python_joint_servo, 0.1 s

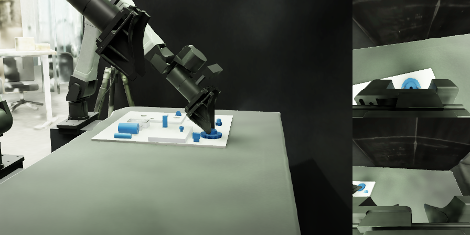R joints 1 71 70 -40 0 -1, 337 -243 236, 75 2 -66, 3 -100 1, 73. L joints -12 108 58 8 0 0, 445 152 29, 72 -16 -67, -22 -98 0, 30. Camera 558 -1025 333, -17 96 -22, 98 18 0
right.servo_j([0.016, 1.246, 1.230, -0.701, -0.001, -0.016])
right.gripper.move(0.073)
left.servo_j([-0.214, 1.884, 1.012, 0.135, 0.003, 0.002])
left.gripper.move(0.030)

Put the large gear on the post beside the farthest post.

left.servo_j([-0.208, 1.788, 1.051, 0.036, 0.003, 0.001])
left.gripper.move(0.000)
